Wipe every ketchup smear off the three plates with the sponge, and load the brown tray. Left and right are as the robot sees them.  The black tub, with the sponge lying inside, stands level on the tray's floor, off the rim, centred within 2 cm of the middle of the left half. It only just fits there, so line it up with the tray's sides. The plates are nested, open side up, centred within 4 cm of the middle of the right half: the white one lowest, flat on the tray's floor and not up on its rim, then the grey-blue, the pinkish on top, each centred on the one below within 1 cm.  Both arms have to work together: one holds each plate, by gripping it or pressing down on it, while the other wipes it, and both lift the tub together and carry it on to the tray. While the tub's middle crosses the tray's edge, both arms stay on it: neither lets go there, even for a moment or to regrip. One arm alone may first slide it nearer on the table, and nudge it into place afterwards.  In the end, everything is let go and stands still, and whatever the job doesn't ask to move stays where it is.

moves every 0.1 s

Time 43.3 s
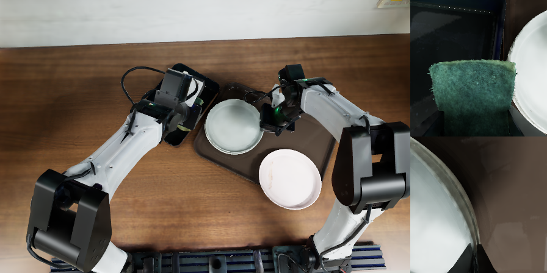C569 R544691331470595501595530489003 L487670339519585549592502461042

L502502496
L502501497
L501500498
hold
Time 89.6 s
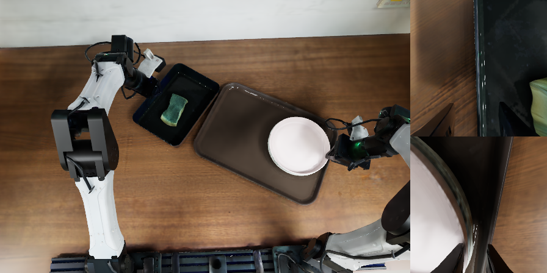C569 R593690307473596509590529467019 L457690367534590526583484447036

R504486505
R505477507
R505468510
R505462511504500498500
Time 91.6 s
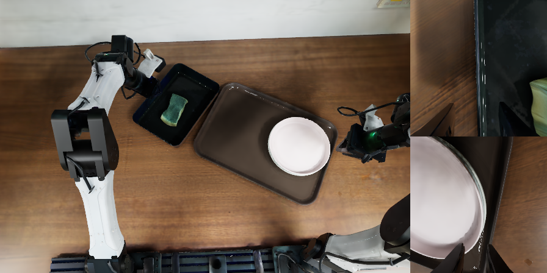C569 R595675309473596510590528467019 L457690367534590526583484447036

R490501503500501500500 L500499500500500500465
R482501505501502499500 L500499500500500500465
R460500508501504498500 L500499500500500500489
R441500511502506497500
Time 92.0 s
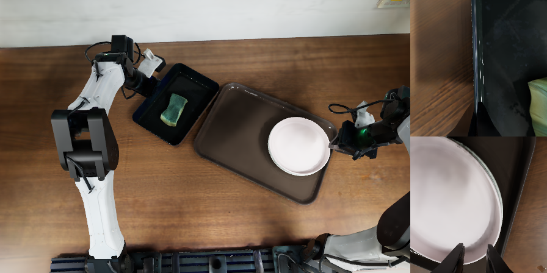C569 R587675312474596512591528469019 L457690368534590526583484447003

R428499511502509496500
R426500510501513495500
R428502509500515495500
R430503510500517494500
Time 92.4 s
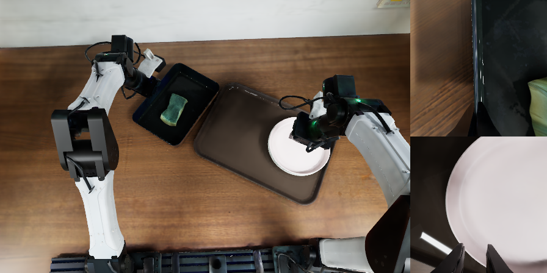C569 R559674318477596517592527470019 L457690368534590526583484447003

R433504510501518493500
R434503514502519492500
R436503520503519492500
R436502524504519492500
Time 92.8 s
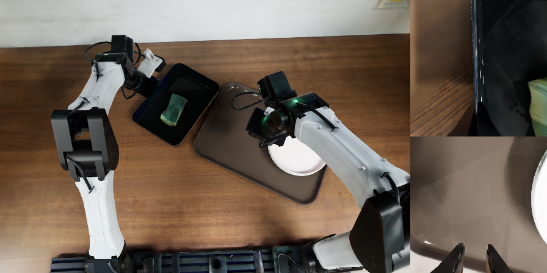C569 R532674321484597520590523464019 L457690368534590526583484447003

R435502525505518492500
R435502525506518491500
R436503522505517491500
R436503523506516491500
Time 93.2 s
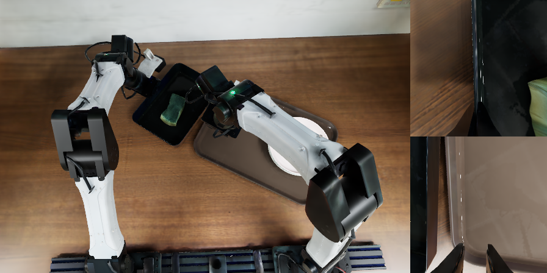C569 R506673327492597523588518456019 L457690368534590526583484447003

R446510522506514493500
R455517520506512494500
R475521514505510494500
R487522510504508495500
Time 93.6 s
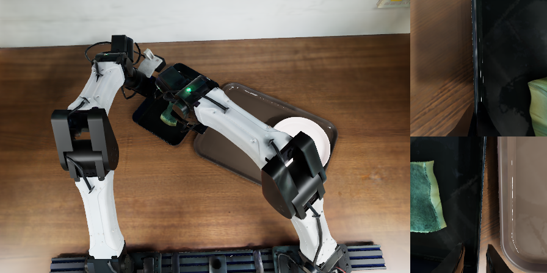C569 R490678332497596527585517450019 L457690368534590526583484447003

R498515506503506496500
R501508506503504497500
R501504505503503497500
R501504505503503497500
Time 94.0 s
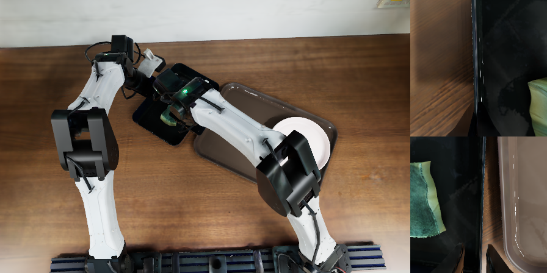C569 R489679332498596527584516448019 L457690368534590526583484447003

R501505505503503497500
R502507503503502496500
R502506502502502497500
R501503502
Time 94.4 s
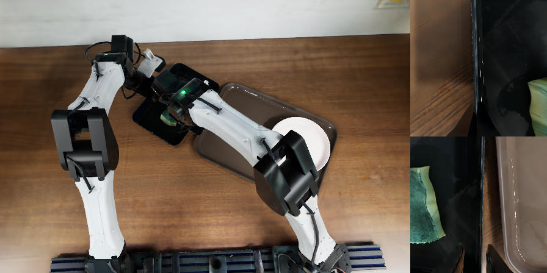C569 R489680333501596529583515447019 L457690368534590526583484447003

R500502501
hold
hold
hold
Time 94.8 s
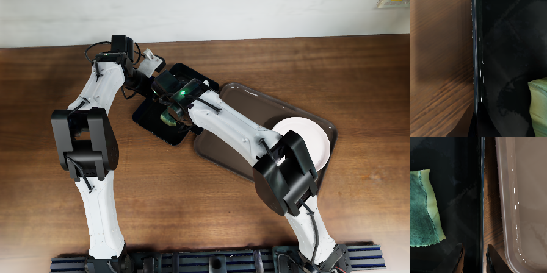C569 R489680333501595530583515447019 L457690368534590526583484447003

hold
R500504499
R500506500
R500513499
R501520498
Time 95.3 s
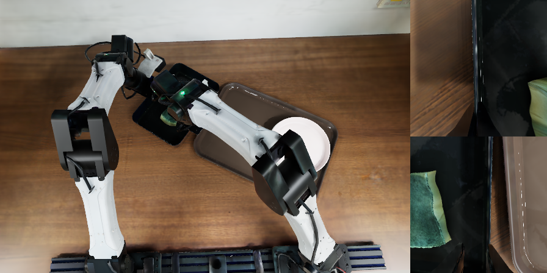C569 R488681335500595532583518447019 L457690368534590526583484447003

R502525496498500498500
R504527495497500497500
R505525494497500497500
R505523495498500498500
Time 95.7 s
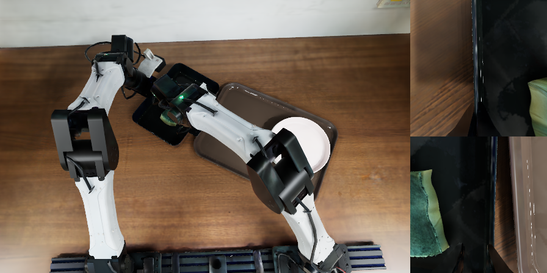C569 R487686336499594533583519447019 L457690368534590526583484447003

R506525493496500498500
R508521491495500497500
R509518491495500496500
R509517490495499496500
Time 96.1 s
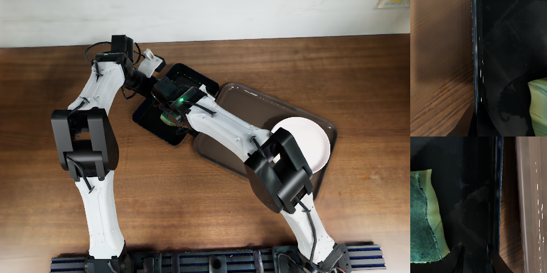C569 R486688336498594534582520447019 L457690367534590526583484447003

R510516490495499496500
R510516490495499496500
R510516490495499496500
R510516490495499496500
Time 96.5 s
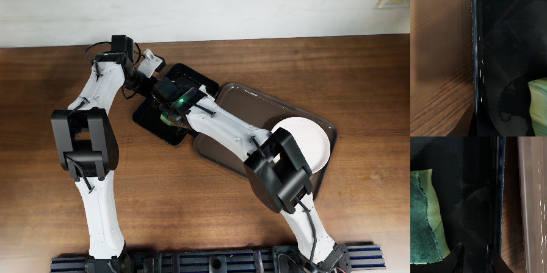C569 R486689336498594534582521447019 L457690367534590526583484447003

R510514491495500496500
R510513491495500496500
R509512491495500496500
R509512492495500497500
R509512492495500497500
R508511491496500497500
R507511491496499497500
R508511491496499497500
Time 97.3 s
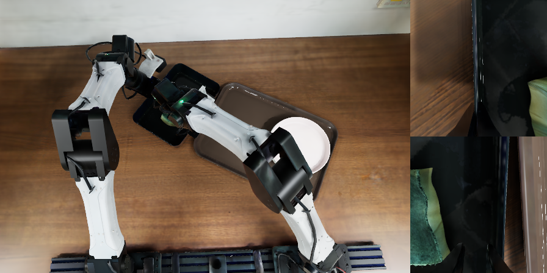C569 R486689336498594534582521447019 L458690367534591526583484447003

R508510492495500497500
R508509492496500497500 L498500502
R507509492496499497500 L498500502
R507509492496499497500 L497500502
R507509492496500497500 L498500502
R507509492496500497500 L498500502
R508509492496500497500 L498500501
R508509492496500497500 L498500501
R508509492496500497500 L498500501
R508509492496500497500 L498500501
R508509492496500497500 L498500501
R506505494496500497500 L498500501
R504502496496500497500 L498500501
R501497499496500497500 L498500501
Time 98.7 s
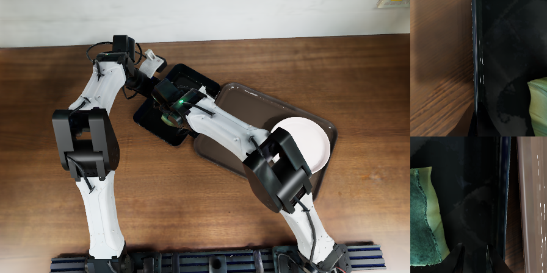C569 R486690336499594533583520447019 L458690367534591525583484447003

R499492501496500497500
R498486502 L498500501
R498479503 L498500501
R500477502 L498500501
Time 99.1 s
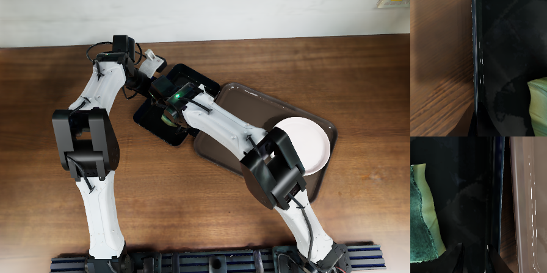C569 R487688335503596528583513446019 L458690367534591525583484447003

R500477503503500502500
R501480502503500502508
R504481500503500502508
R507482497503500502505
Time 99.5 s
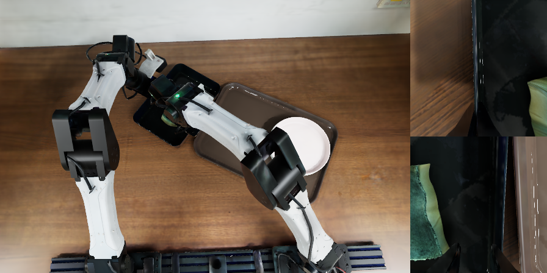C569 R486688335502596529583515447025 L458690367534591525583484447003

R508483495
R509484494
R511485493
R510485493 L498500501
